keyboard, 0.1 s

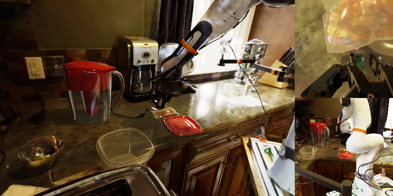R 84 395 838, -5 99 14, -93 0 -36, 31. Camera 409, 1 38 92, 100 -4 0

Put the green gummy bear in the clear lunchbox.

> w1 x1
